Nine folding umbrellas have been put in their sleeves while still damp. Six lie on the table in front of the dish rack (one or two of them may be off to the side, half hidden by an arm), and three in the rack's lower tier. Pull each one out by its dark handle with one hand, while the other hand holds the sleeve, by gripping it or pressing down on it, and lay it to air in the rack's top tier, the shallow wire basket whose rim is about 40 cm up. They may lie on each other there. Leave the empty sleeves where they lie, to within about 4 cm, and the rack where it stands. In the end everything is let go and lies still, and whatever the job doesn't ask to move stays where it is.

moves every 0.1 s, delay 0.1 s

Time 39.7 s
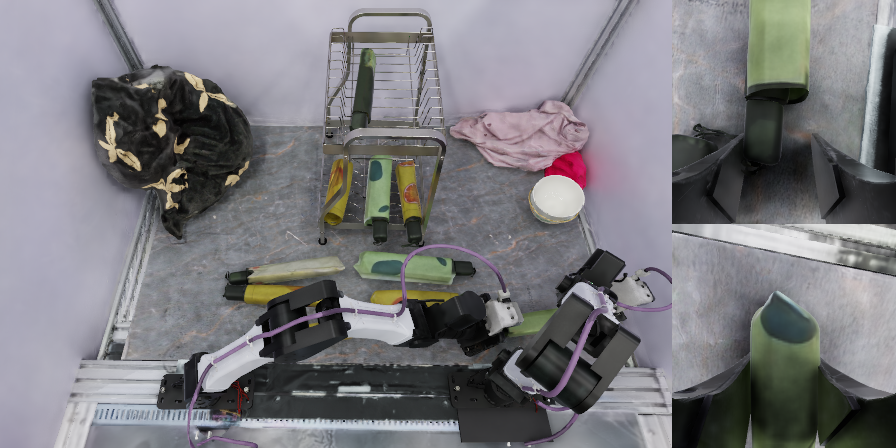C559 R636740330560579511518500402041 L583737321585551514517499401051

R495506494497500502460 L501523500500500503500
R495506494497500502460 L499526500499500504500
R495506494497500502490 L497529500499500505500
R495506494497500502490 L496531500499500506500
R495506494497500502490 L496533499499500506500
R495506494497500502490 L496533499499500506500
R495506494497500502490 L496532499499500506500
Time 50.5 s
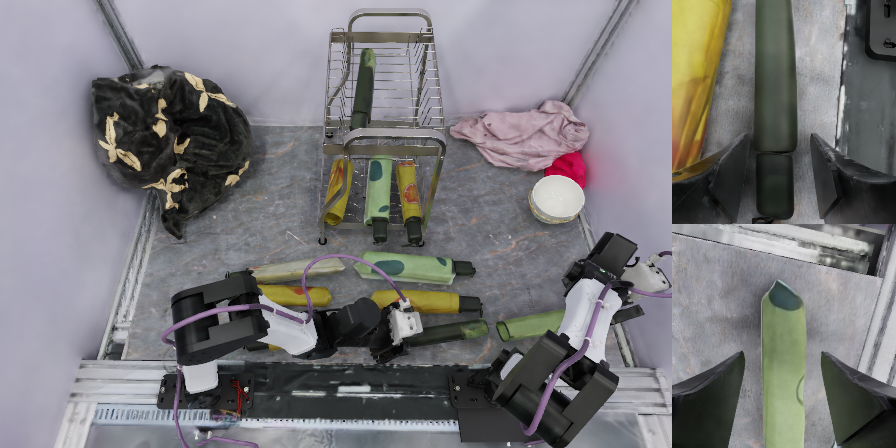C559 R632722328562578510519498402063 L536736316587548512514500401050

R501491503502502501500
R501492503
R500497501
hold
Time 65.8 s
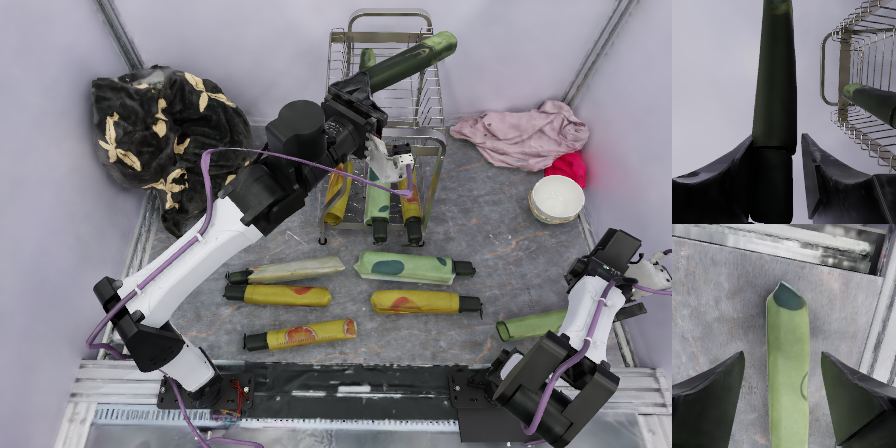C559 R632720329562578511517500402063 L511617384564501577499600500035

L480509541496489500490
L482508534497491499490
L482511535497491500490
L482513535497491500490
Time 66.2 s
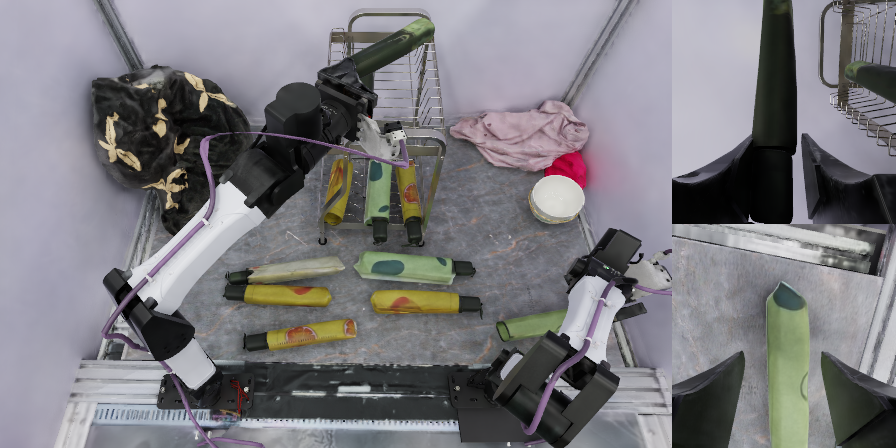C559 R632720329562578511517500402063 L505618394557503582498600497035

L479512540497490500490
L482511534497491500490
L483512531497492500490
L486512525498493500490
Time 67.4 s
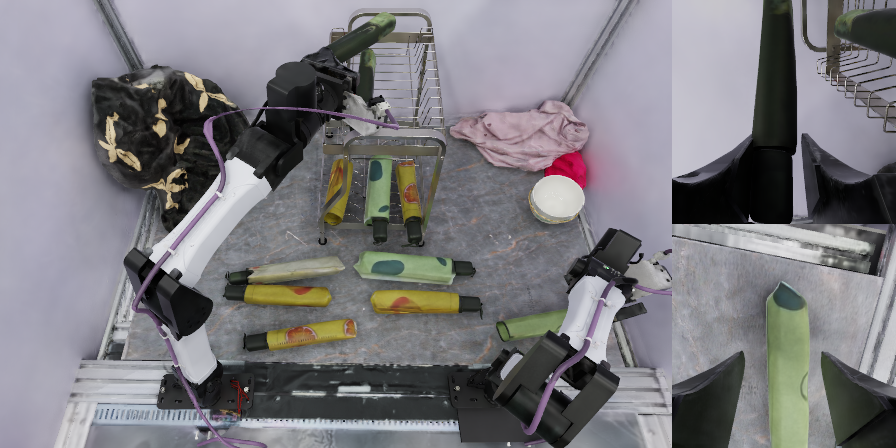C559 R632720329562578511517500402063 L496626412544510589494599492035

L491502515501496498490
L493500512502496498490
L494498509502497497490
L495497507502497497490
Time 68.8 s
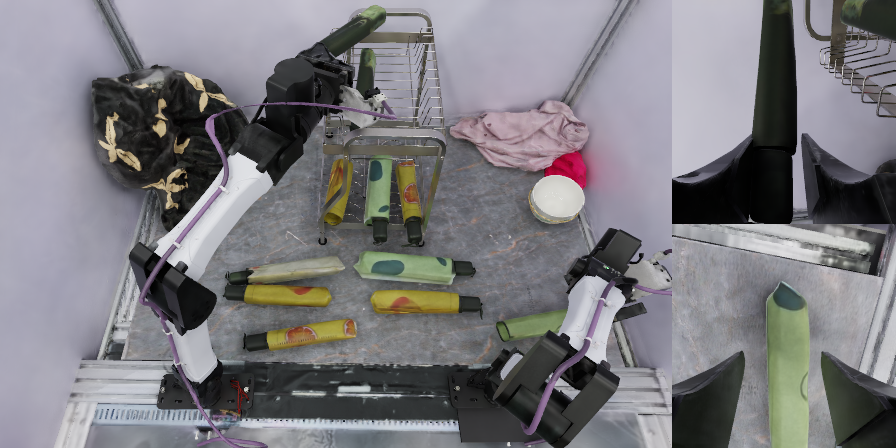C559 R632720329562578511517500402063 L493627416540508591496600493035

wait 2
L502502500501496498490
L503504501503492496490
L504508502505485493490
L506514504506480491490
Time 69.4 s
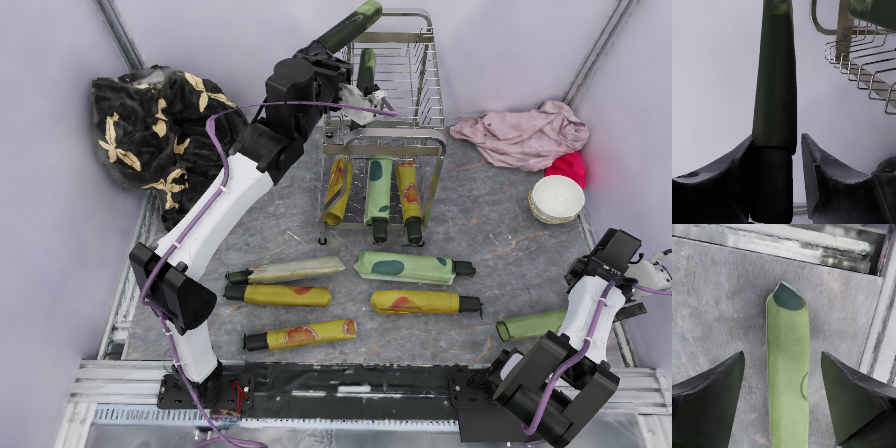C559 R632720329562578511517500402063 L492625416536504593499600495035

L510524505504479489490
L508532507501478487490
L503533505495483483490
L499530501491489480490
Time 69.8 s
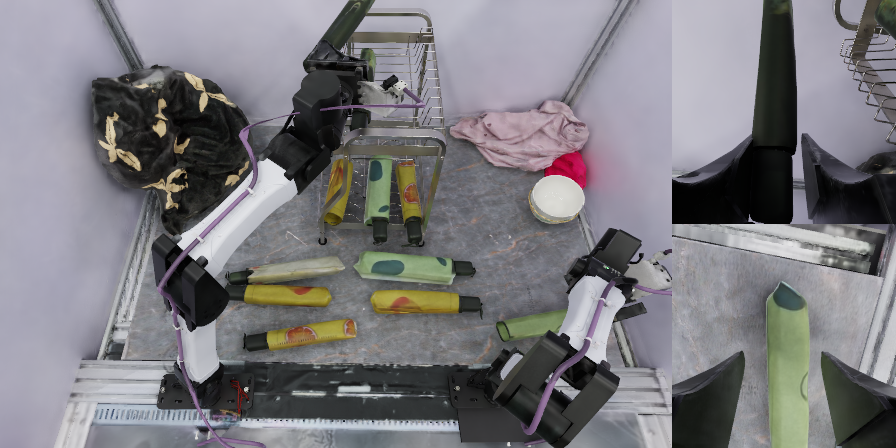C559 R632720329562578511517500402063 L496626417519494598512599503035

L496522498489494476490
L496515495488498474490
L499514494488500473490
L501520494486502474490
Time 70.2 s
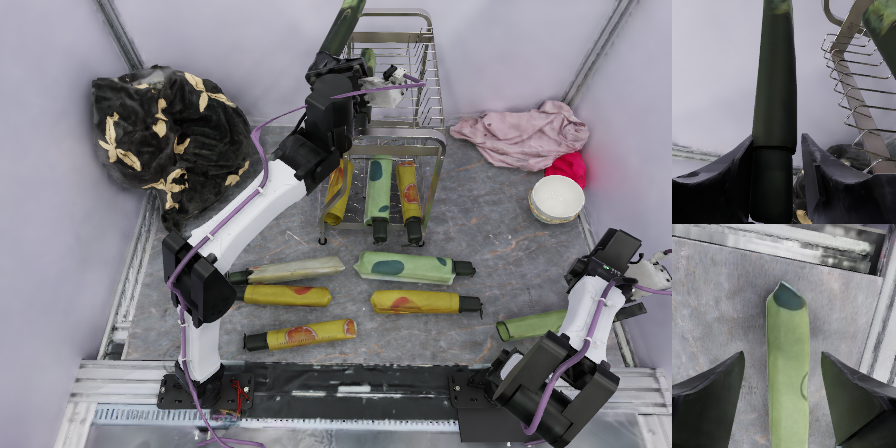C559 R632720329562578511517500402063 L495630417510497599535594499035

L502526495484503476490
L502526495484503476490
L504520494484501476490
L506515493485500475490
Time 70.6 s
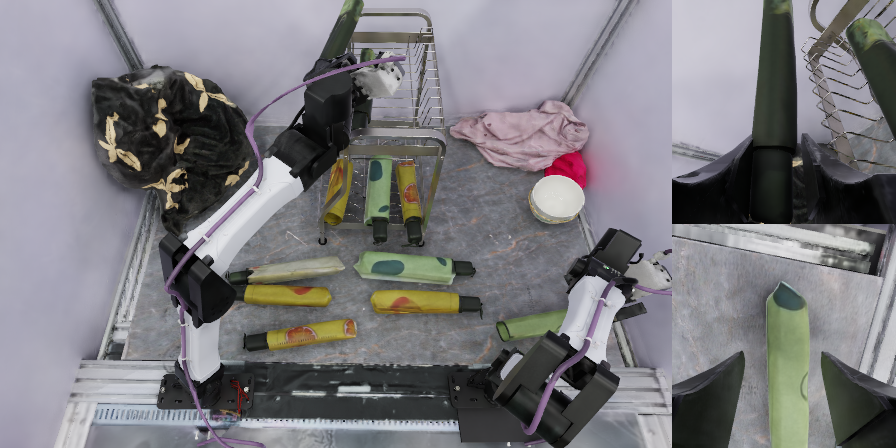C559 R632720329562578511517500402063 L495633416511503599559581491035

L511513491485498475490
L514518491485496476490
L518527490484495477490
L518533490484494478490
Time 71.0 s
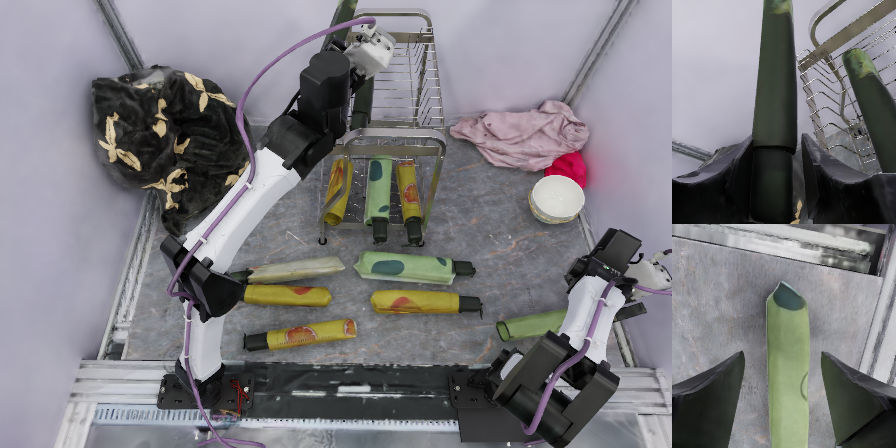C559 R632720329562578511517500402063 L496628415510505599580559489035

L519538487484495478506
L516536486485495479500
L510530488488496485500
L507525490490495487508
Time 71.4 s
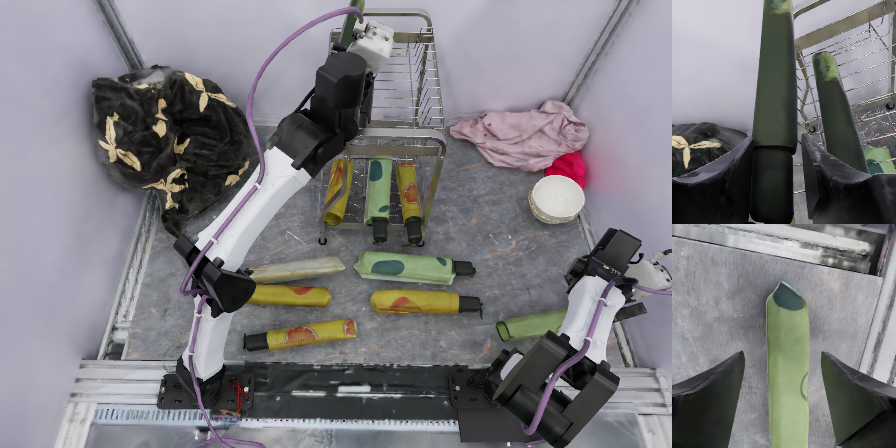C559 R632720329562578511517500402063 L501633412509512599593536487035

L506523491491495489500
L506523491492495490500
L506523491492495491500
L506526491491495493500
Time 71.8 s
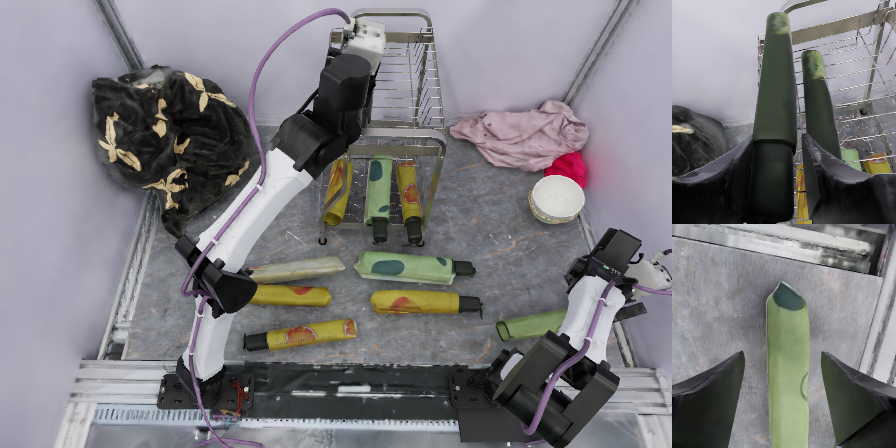C559 R632720329562578511517500402063 L503634411508514599598519490036

L505528492491494494500
L503529493491494496500
L502529494491496500500
L501529495491497504500
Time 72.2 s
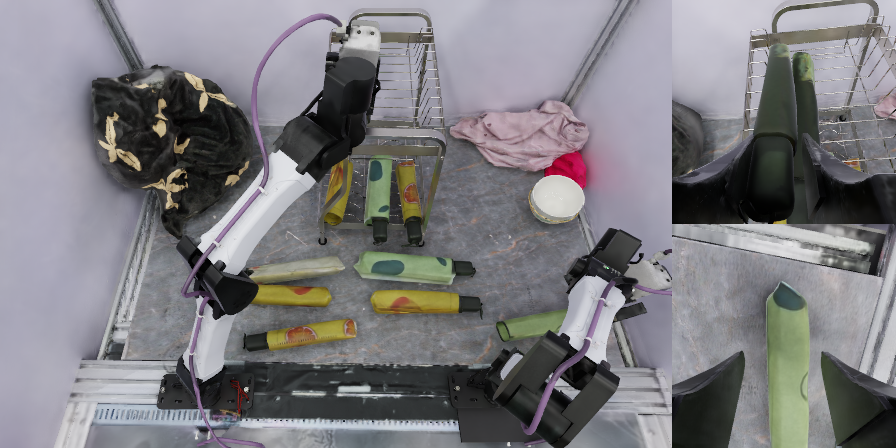C559 R632720329562578511517500402063 L505634409506513599600506493035

L500529496491498507500
L500529496492499508500
L500529496492499509500
L500529495492499509500
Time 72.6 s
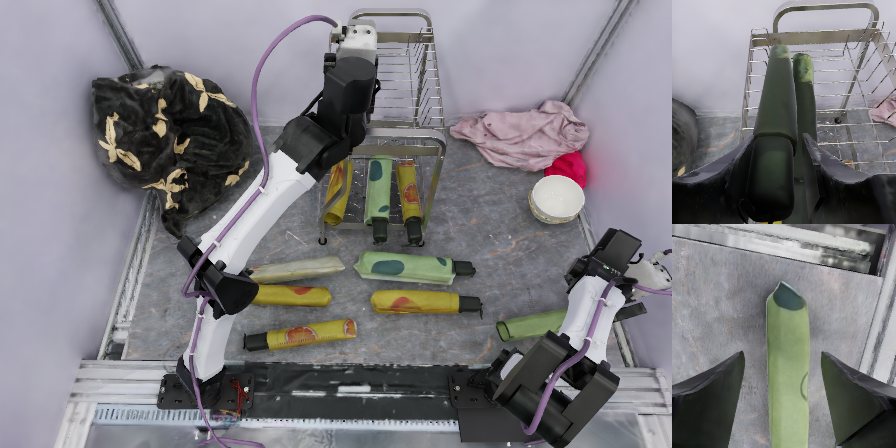C559 R632720329562578511517500402063 L505634409505513599600502495035

L500529496492499509500
L499527496492499509500
L498522497493500508500
L498517498494500506500
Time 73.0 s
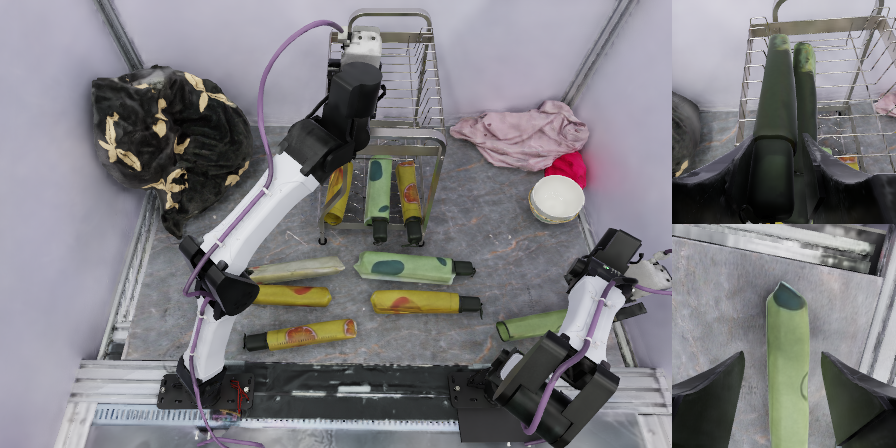C559 R632720329562578511517500402063 L506638408504517599600506495035

L499512499496500504500
L500507500
L499503502
L499502502
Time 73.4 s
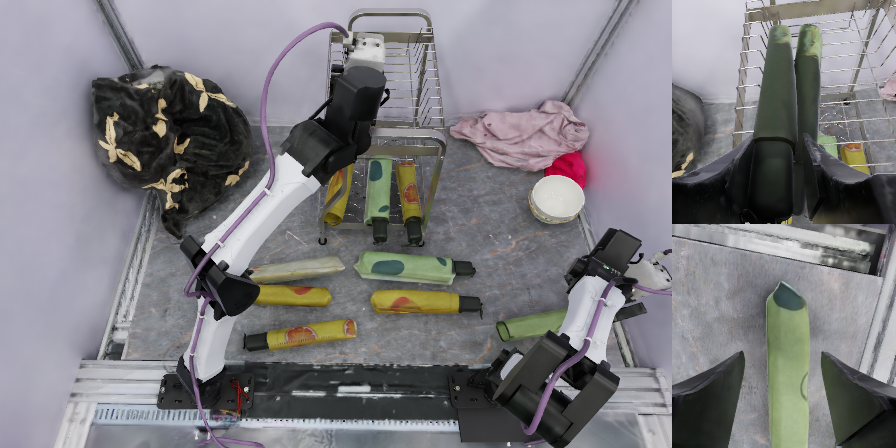C559 R632720329562578511517500402063 L506641407504521598599509494035

L500502502
L500501502
L499501502
hold
L499497501
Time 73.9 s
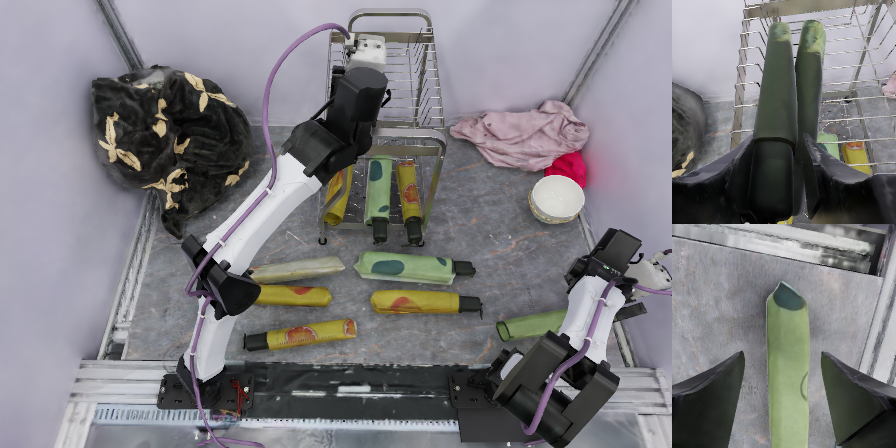C559 R632720329562578511517500402063 L506642407504522598599510494035

L499497501
L499497501
L499496501
L499496500
L499496500
L499496500
L499496501501500499517
L499497500501500499517
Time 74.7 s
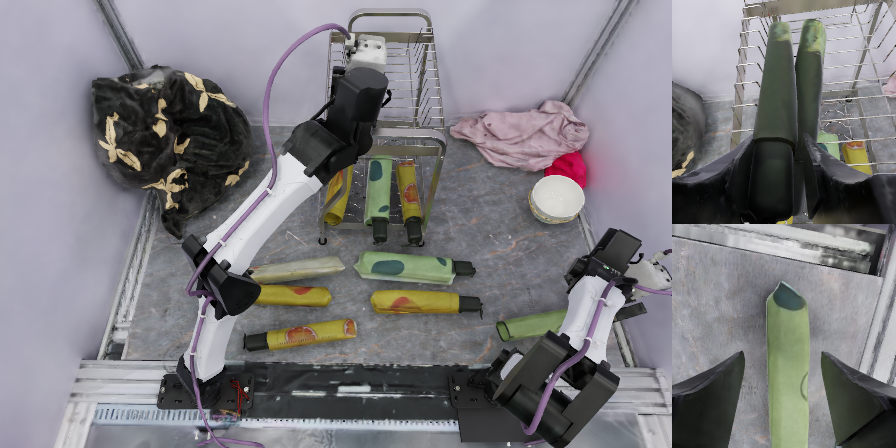C559 R632720329562578511517500402063 L506642408503522598599510494037

L499496500501500499513
L502497499
L503497498
L503497498
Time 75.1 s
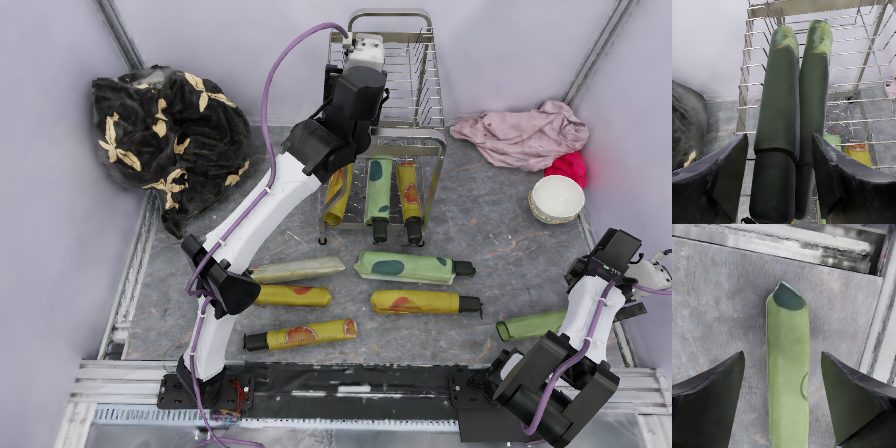C559 R632720329562578511517500402063 L505642408502521598599510495052

L502492496504501499500
L502487495508501499500
L501481482512501500500
L497471468516501500500
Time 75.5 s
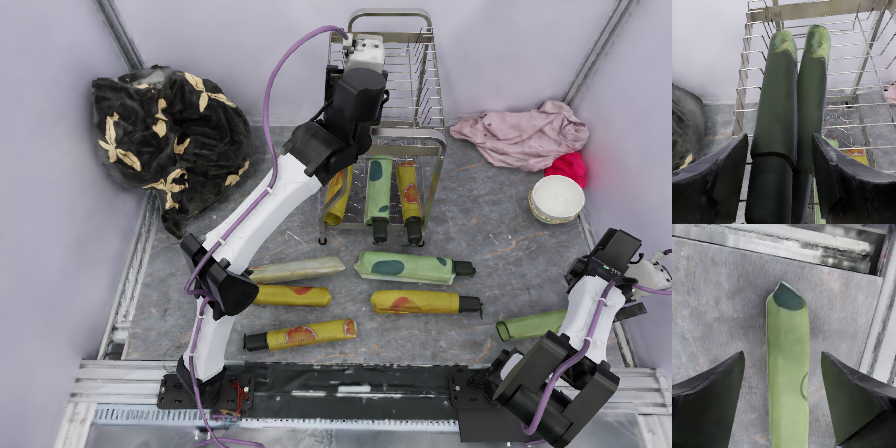C559 R632720329562578511517500402063 L505642409502518598600509496052

L497470468513501500500
L500471458511502502500
L501469456512502500500
L498478463509501501500
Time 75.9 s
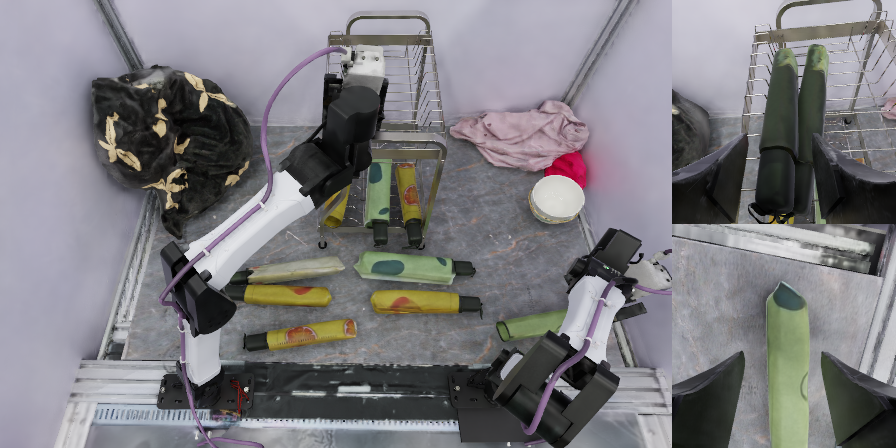C559 R632720329562578511517500402063 L506637401503507600600509497052

L495472460512498504500
L497466455514495507500
L499478450515492513500
L503484447516490516500
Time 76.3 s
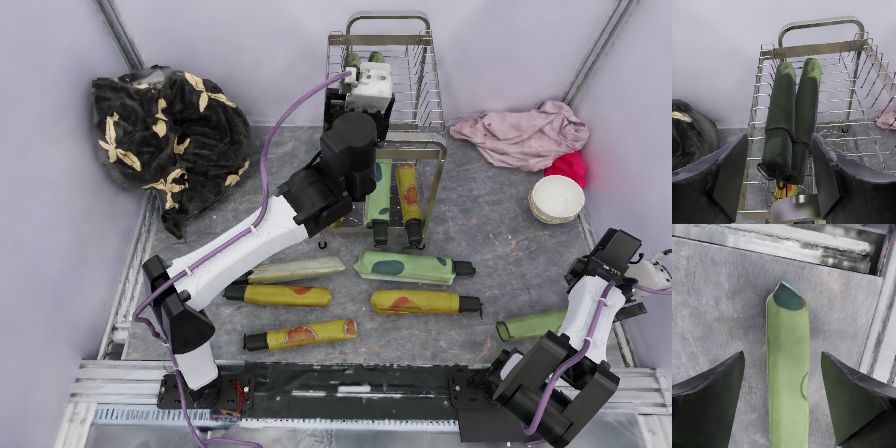C559 R632720329562578511517500402063 L507629388502495600599511499052

L498490462512491514500
L494497468512489515500
L493502469512488517500
L499512466512489522500
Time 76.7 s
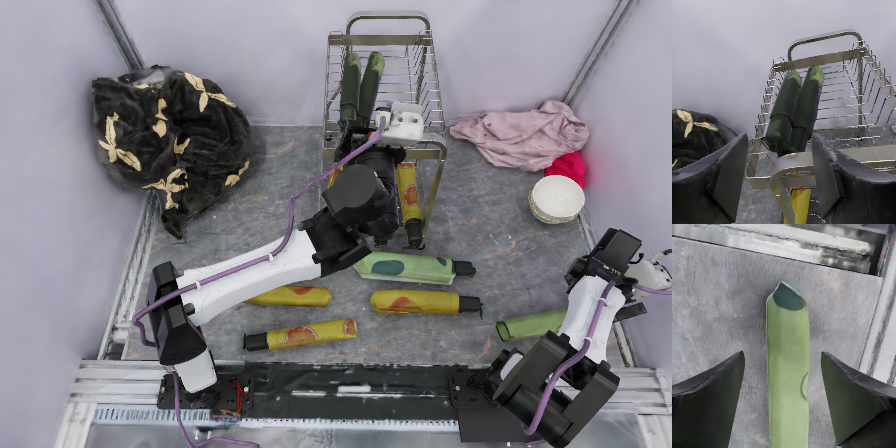C559 R632720329562578511517500402063 L509626375496482598597523508052

L506519463512490525500
L510524470510491529500
L509526476508491531500
L507521484505493533500
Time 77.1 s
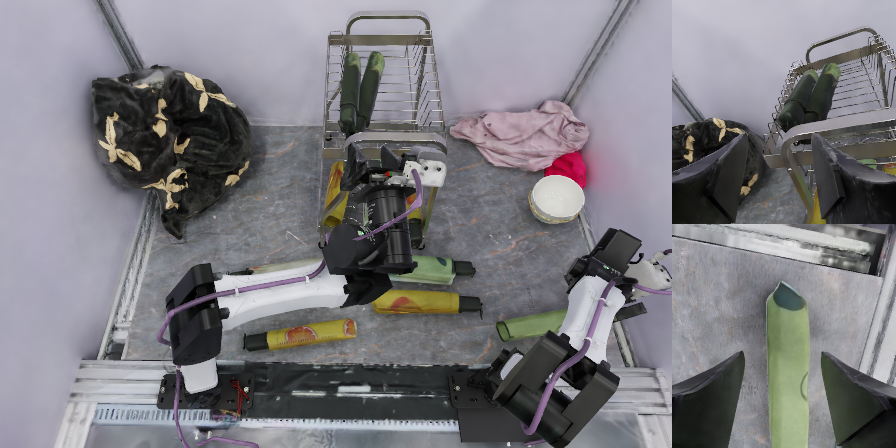C559 R632720329562578511517500402063 L512631364493471595591538518052

L507516488503496533500
L510513493501499535500
L515513496500502536500
L518510499498504537500
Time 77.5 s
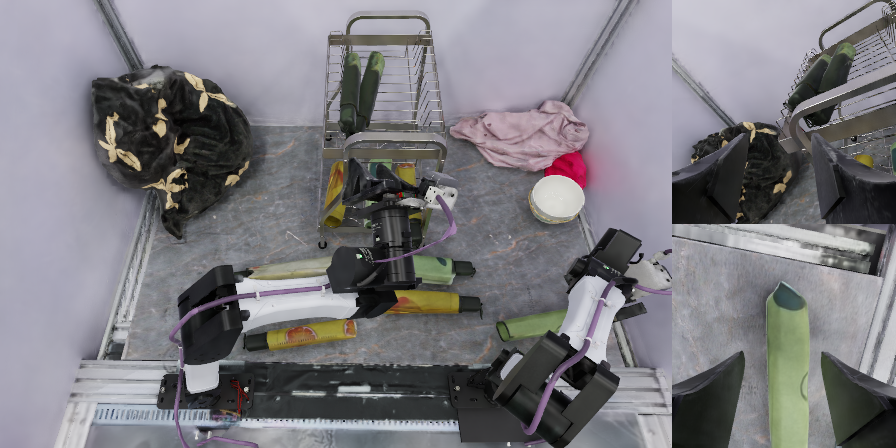C559 R632720329562578511517500402063 L512637362494470595578558523052

L518506501498506537500
L518501502497507536484
L518501503496508536484
L520505504495509537489
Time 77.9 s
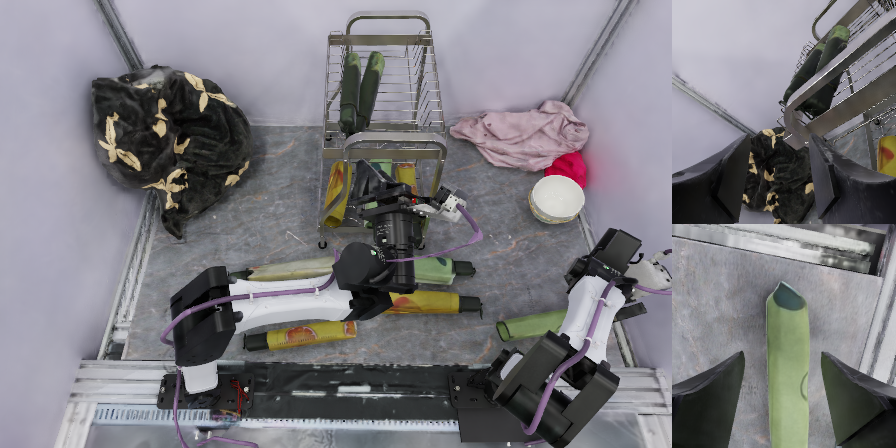C559 R632720329562578511517500402063 L514639362502474597560577519042

L521509507494509537500
L521511510493509536500
L519510513492509534500
L516506513493509529500
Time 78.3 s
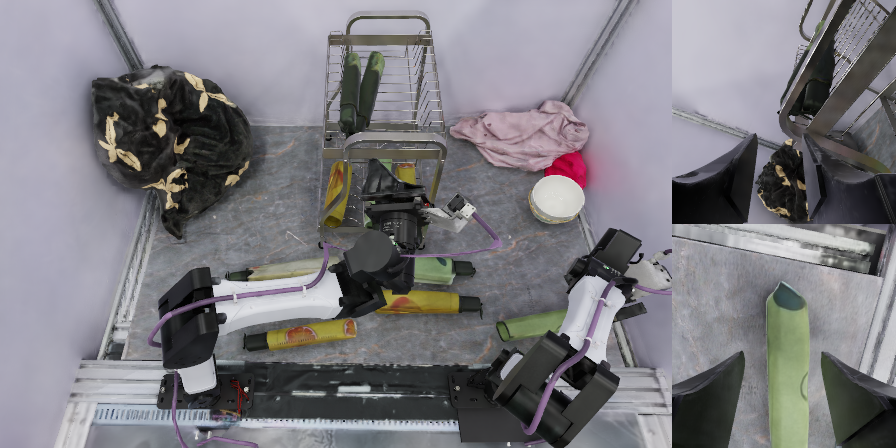C559 R632720329562578511517500402063 L518642364512484598534593511036

L513502511494508524500
L510501509494508519500
L508500507495507516500
L507500507495506514500
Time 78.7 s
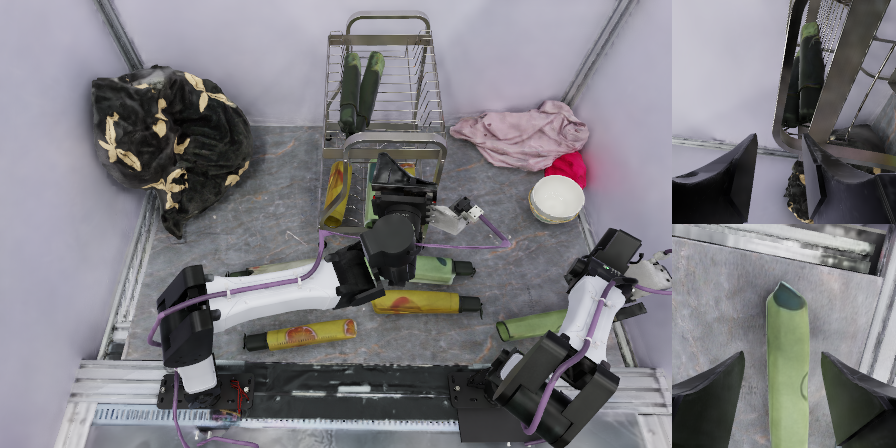C559 R632720329562578511517500402063 L521643367518493598513599505036

L506501508496506513500
L506502508496506512500
L506502506497505509500
L505502503497504507500
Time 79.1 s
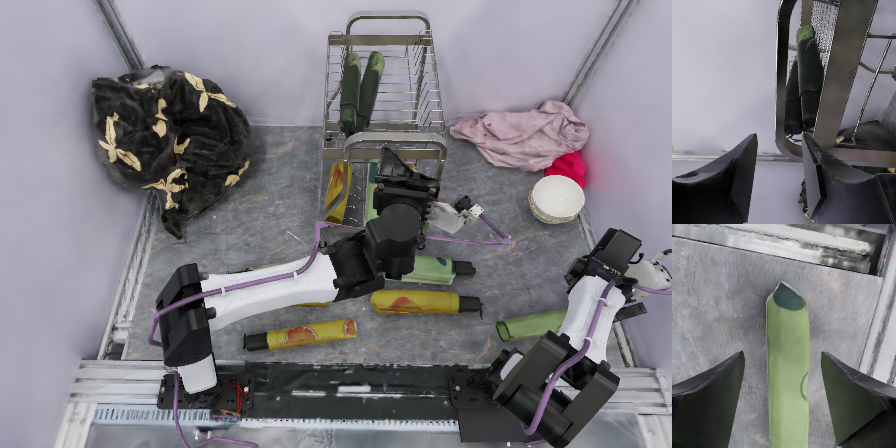C559 R632720329562578511517500402063 L522643370520498598503600501036

L505502501498504504500
L505502501498504503500
L505503501499504503500
L505502501499504502500
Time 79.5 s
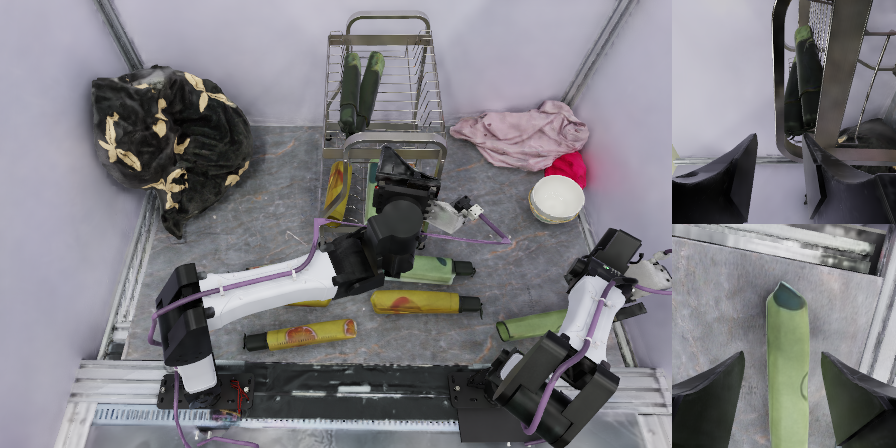C559 R632720329562578511517500402063 L522643370521500598500600500036

L504501501499503501500
hold
hold
hold
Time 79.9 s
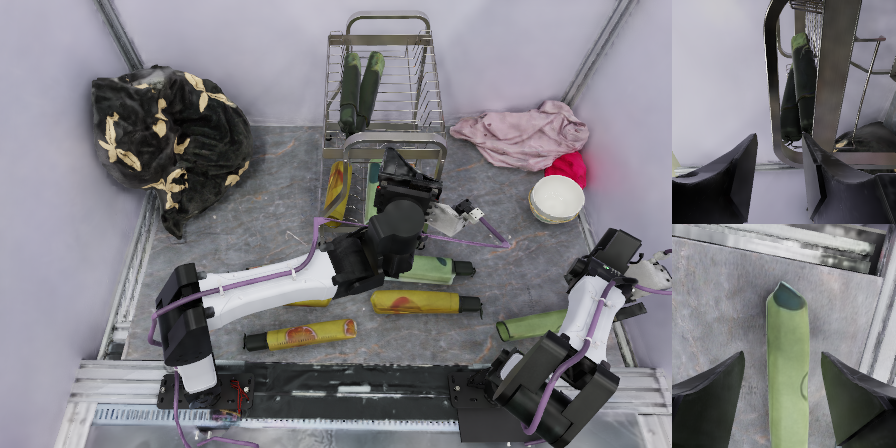C559 R632720329562578511517500402063 L523644370524502597498600499036

L499498500
L498498500
L499498499
L498498500
L499498499
L498498500
L499499499
L499499500
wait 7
L502499509
L504499516
L505500517
L510506518
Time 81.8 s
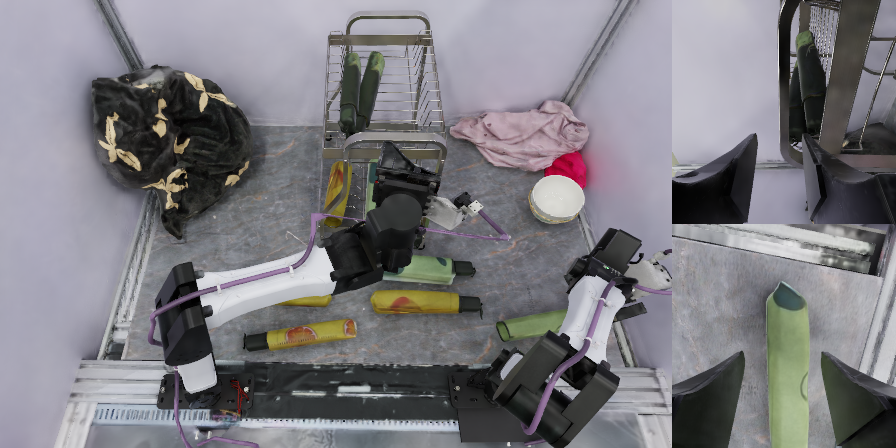C559 R632720329562578511517500402063 L522641372523500597501600500036

L517516516499502504500
L520519515498503505500
L518519514498503505500
L516516512498503505500
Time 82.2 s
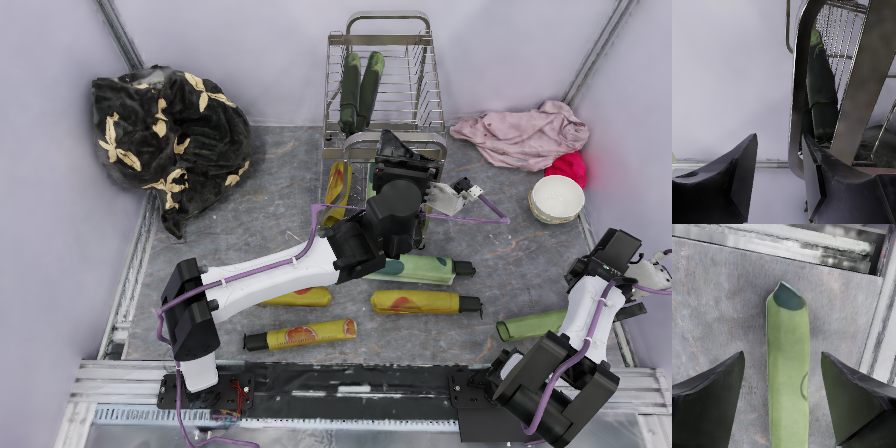C559 R632720329562578511517500402063 L522640377521499598502600501036

L514514511498503504500
L515515511498503505500
L515515512498503504500
L513515511498503504500
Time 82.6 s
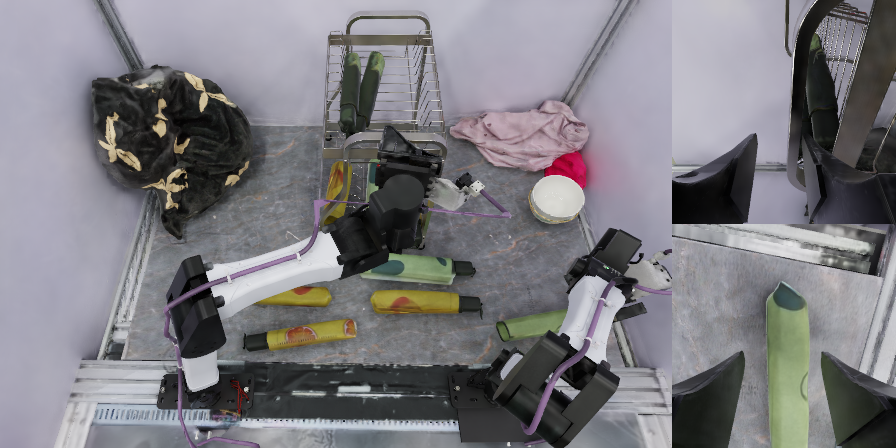C559 R632720329562578511517500402063 L523640379522499598502600500036

L512515508499503505464
L511515505499503505464
L511510504500503503476
L508502503501503500491
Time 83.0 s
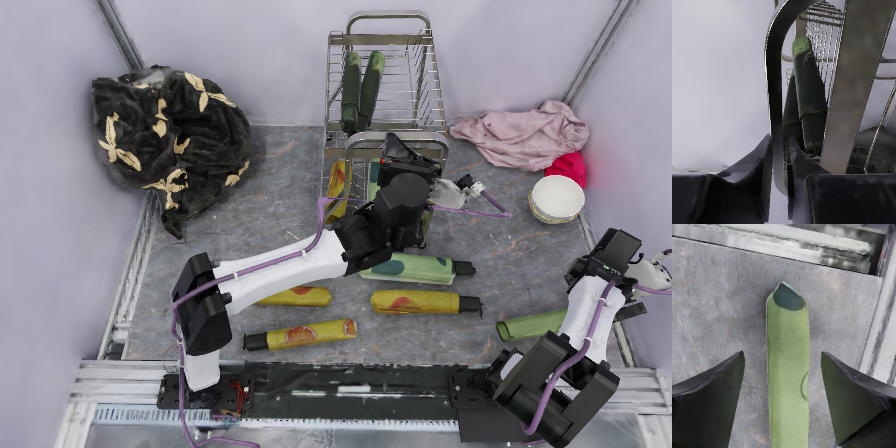C559 R632720329562578511517500402063 L524643381522502598499600498009

L508502503501503500491
L508502503501503500491
L507502502
L507502502
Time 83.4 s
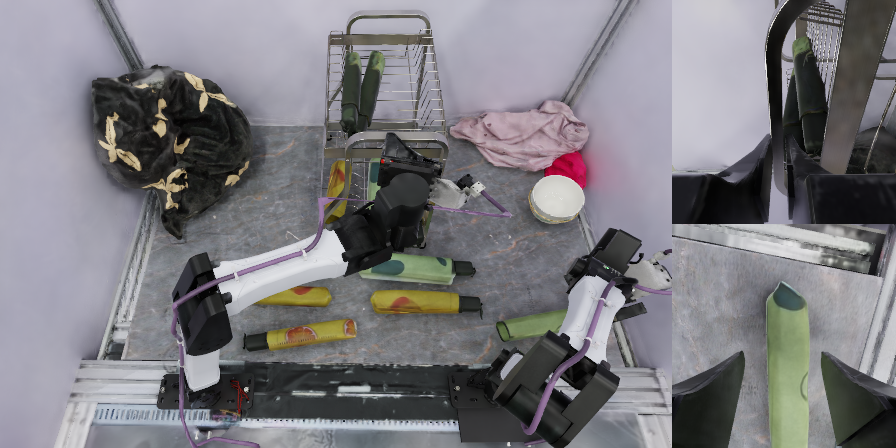C559 R632720329562578511517500402063 L525643381522502598499600498009

L506502502
L506502501
L505502501
L505502500
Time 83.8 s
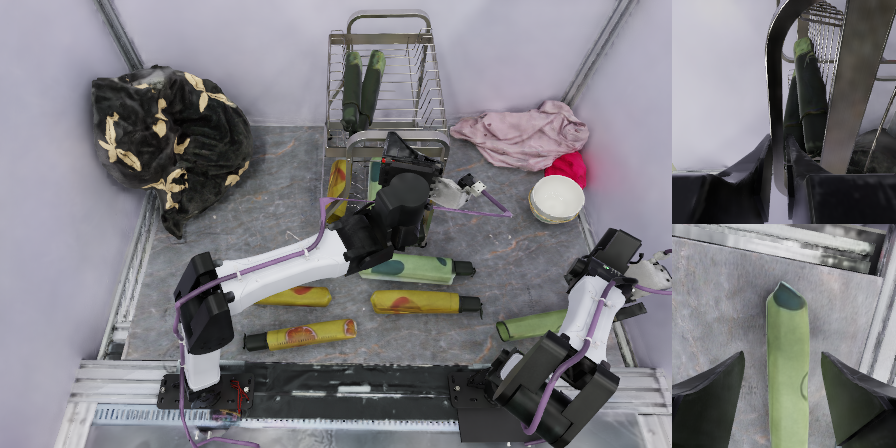C559 R632720329562578511517500402063 L525643381522501598499600499009

L504502500
L504502499
L504502499
L505502497
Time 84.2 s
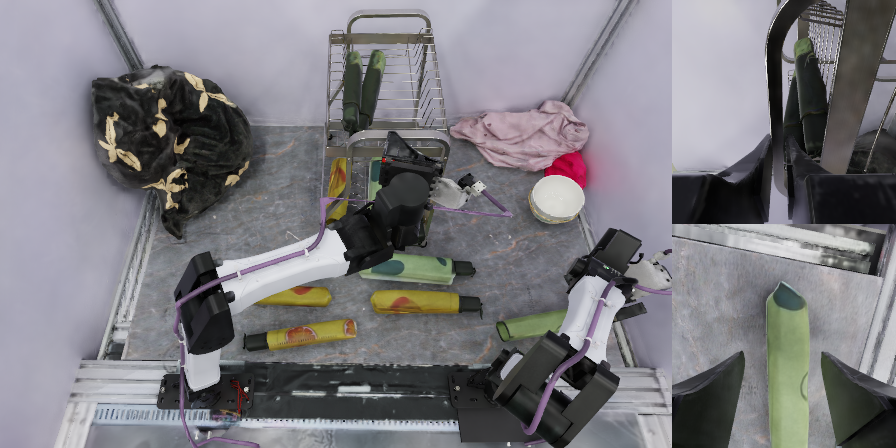C559 R632720329562578511517500402063 L525643382522501598499600499009

L506502494
L508502492
L508502491
L509502489
L509502488
L508502489
L508502489
L508502489
L508502489
L508502489
L508502490
L507502490
L506502491
L505502492
L505502492
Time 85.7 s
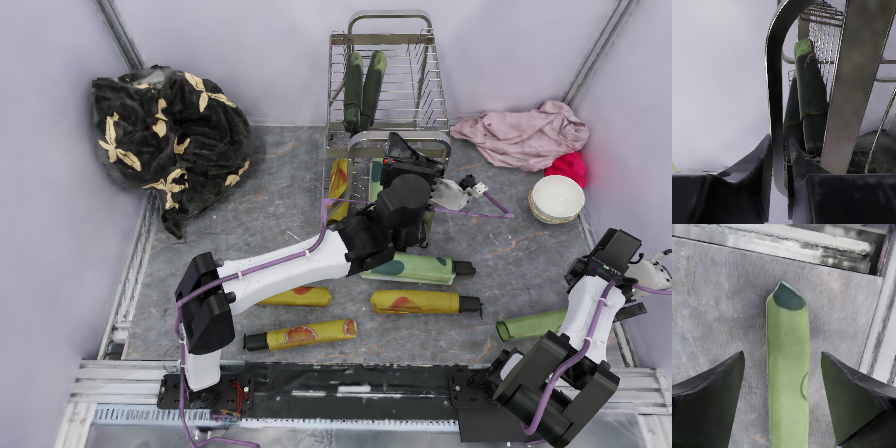C559 R632720329562578511517500402063 L526643381522501597499600500009

L504502493
L504502494
L503502495
L502502497
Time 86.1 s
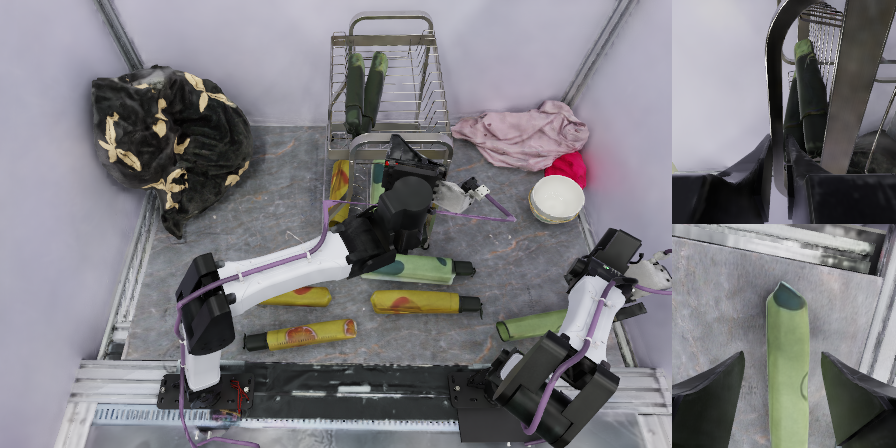C559 R632720329562578511517500402063 L527643380523501597499600500009

L501502498
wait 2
L499502501499500501527
L498501503499500501527
L495501493499499501524
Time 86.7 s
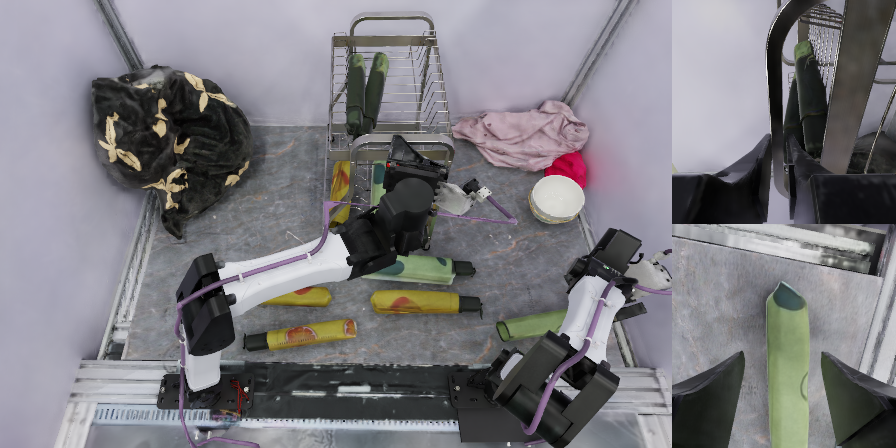C559 R632720329562578511517500402063 L529643378526501597499600499022

L481502493499494501500
L471502496500490502500
L465502497500489502500
L460497498500487501500
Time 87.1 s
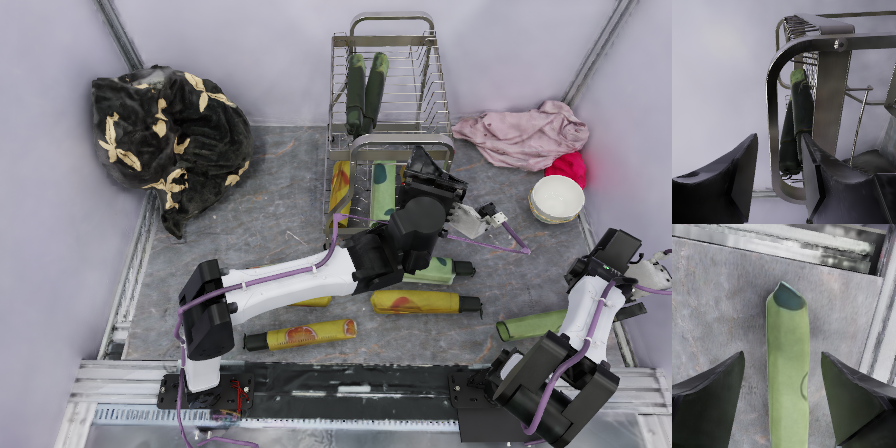C559 R632720329562578511517500402063 L536646371535502594498600499035

L456490500501486500500
L456486501501486498500
L456489503501486499500
L458492505501486500500
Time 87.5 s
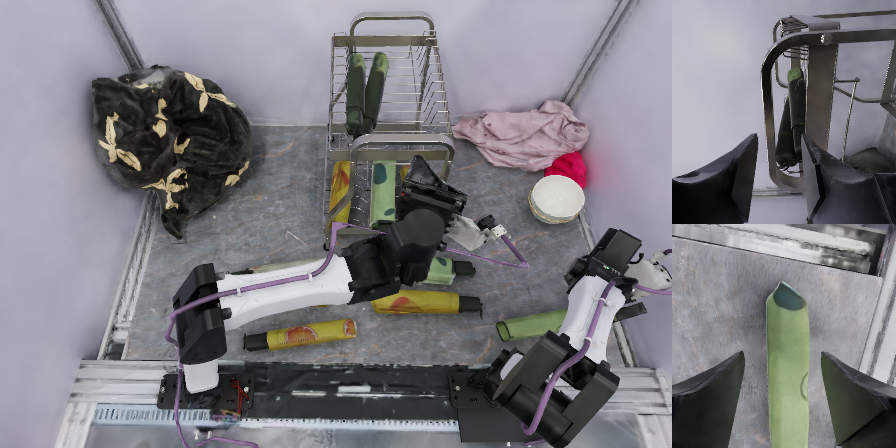C559 R632720329562578511517500402063 L535646366536502593498600499035

L459495505500486500500
L460495505500486500500
L460494507500486500500
L460494510501486500500
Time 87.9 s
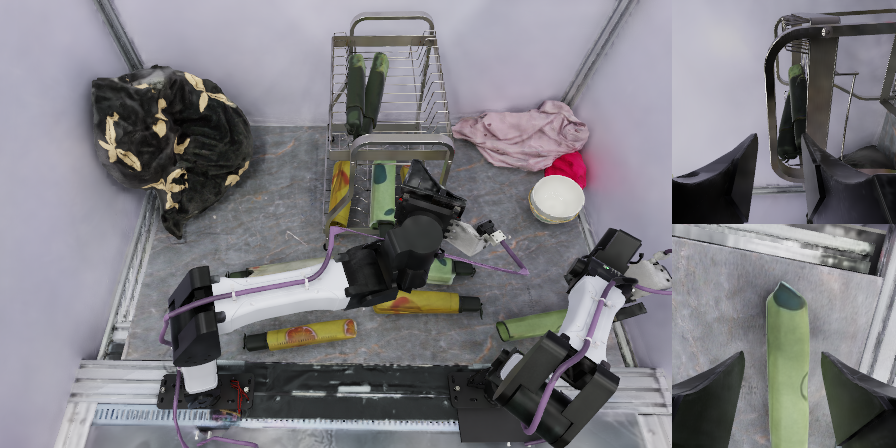C559 R632720329562578511517500402063 L534645364536502593498600499035

L461495513501486500500
L462495514500486501500
L462495514500486501500
L463494514500486501500
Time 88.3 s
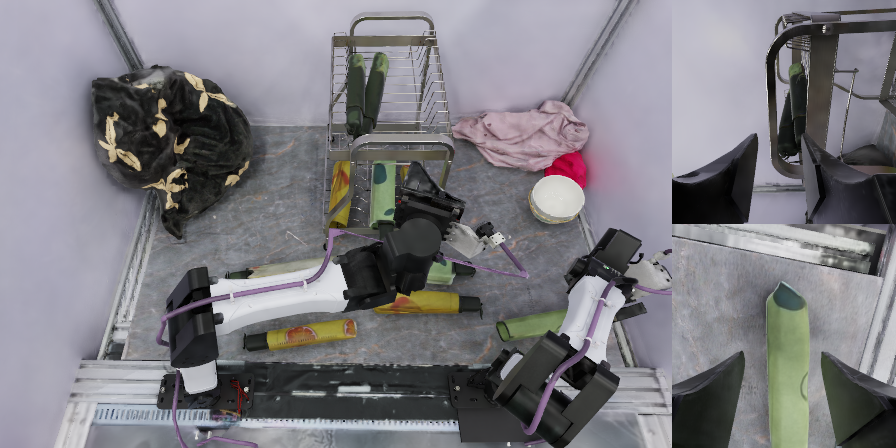C559 R632720329562578511517500402063 L533645363535501594499600499035

L467495511500488501500
L473497510500490501500
L484502507500493502500
L494505503500496503500
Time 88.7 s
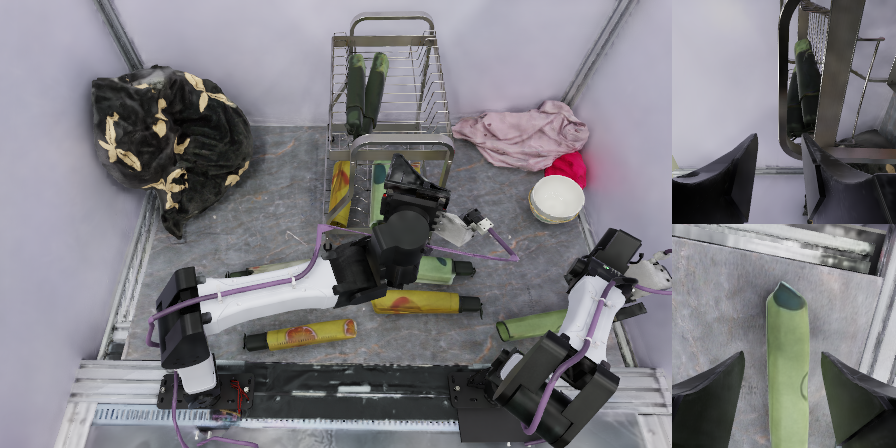C559 R632720329562578511517500402063 L525642365527500596501600500035

L502506501500499503500
L504505500
L505504500
L505504500
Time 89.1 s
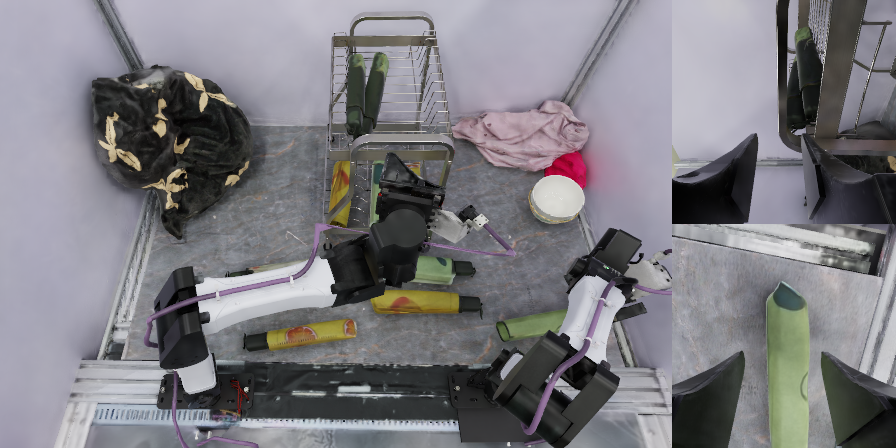C559 R632720329562578511517500402063 L523642366524500597500600500035

L505504500
L505504500
L504504500
L504504500
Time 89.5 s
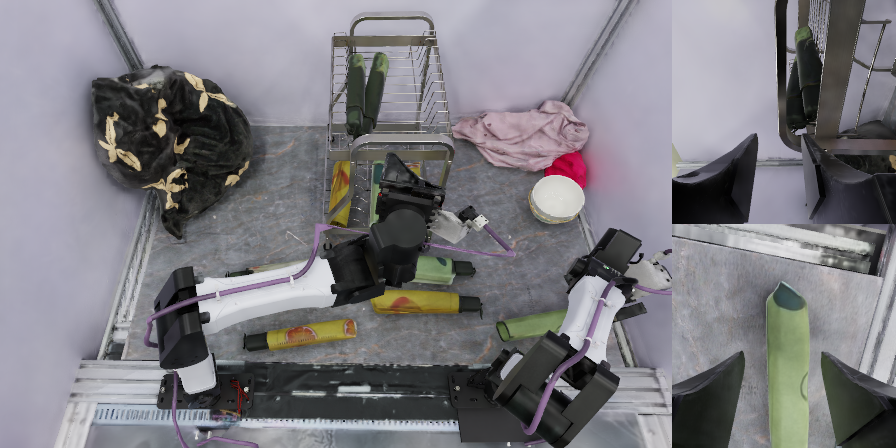C559 R632720329562578511517500402063 L523643366524501597499600500035

L503504500
L503503500
L502501500
hold
hold
